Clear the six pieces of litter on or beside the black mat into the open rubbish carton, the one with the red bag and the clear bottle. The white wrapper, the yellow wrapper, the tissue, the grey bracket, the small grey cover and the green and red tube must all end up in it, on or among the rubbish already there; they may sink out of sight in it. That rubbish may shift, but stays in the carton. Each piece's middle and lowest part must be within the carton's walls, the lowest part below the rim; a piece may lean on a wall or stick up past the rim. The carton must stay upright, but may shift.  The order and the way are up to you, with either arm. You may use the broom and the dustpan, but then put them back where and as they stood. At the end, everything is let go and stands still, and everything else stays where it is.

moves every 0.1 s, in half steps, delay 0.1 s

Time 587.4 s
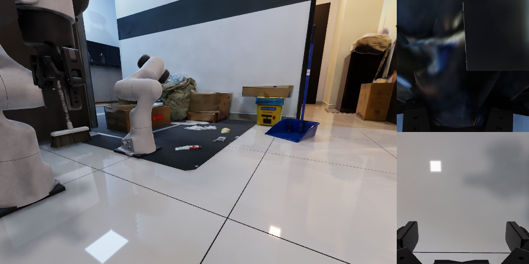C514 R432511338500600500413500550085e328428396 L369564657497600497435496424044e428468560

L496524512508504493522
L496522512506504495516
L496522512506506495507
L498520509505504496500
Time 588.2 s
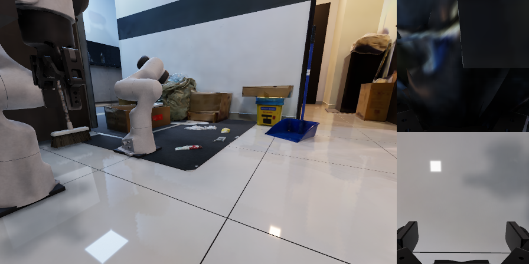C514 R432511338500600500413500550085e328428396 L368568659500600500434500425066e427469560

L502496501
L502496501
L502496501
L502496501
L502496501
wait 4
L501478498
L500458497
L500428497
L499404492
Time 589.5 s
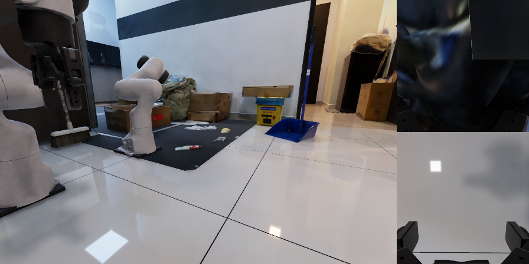C514 R432511338500600500413500550085e328428396 L368565660500600501433501425066e427468560

L501376488
L504356485
L526348482494498501500
L549350479494496501500
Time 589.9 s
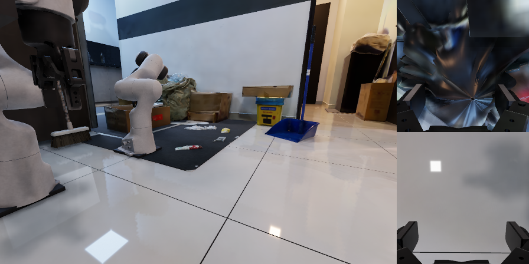C514 R432511338500600500413500550085e328428396 L368548661501600502432502426066e426462557

L571384477493492502500
L585420475494488505500
L592460470494486505500
L594488464492484507500
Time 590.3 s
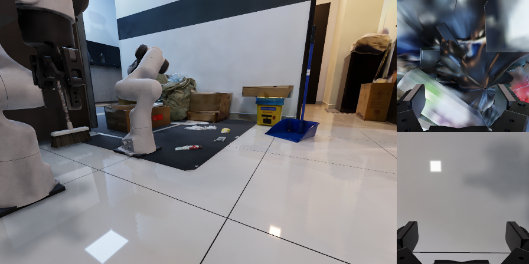C514 R432511338500600500413500550085e328428396 L379529661500600503433503426066e430454551

L591502457491484505500
L588506454494482505500
L585504455495482506500
L584502454498482506500
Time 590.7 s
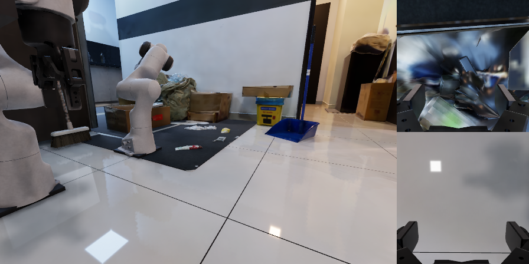C514 R432511338500600500413500550085e328428396 L394528659499600500438500422066e437450547

L582500452498482506500
L582500450498482506500
L582502447499484507500
L580504446499484507500
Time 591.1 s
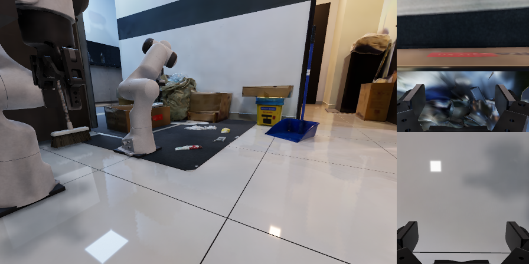C514 R432511338500600500413500550085e328428396 L409528655497600499443498418066e444446542

L580506443501484506500
L579506440499482504500
L578508439499482504500
L576510437499484504500
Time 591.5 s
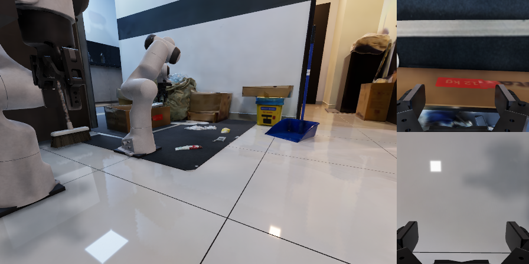C514 R432511338500600500413500550085e328428396 L423528650495600499448497415066e449442535

L575512436499484507500
L573514435499484507500
L571516434501484506500
L571518434501484506500
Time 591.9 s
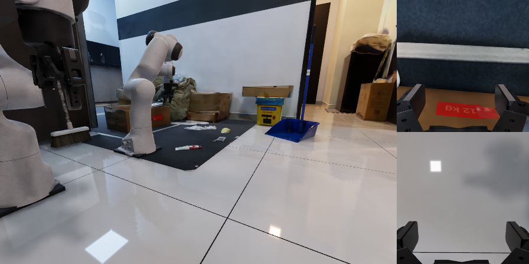C514 R432511338500600500413500550085e328428396 L436530644493600499453496412066e453438528

L568520431501484506500
L567522430501484506500
L563522428501484506500
L562522426501484506500
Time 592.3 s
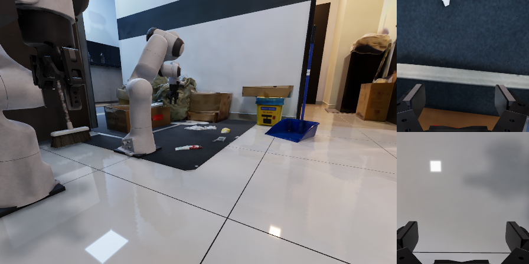C514 R432511338500600500413500550085e328428396 L449532636492600498459495409066e456435522

L562522424501484506500
L562522424501484506500
L558522421501486506500
L557522420502486504500
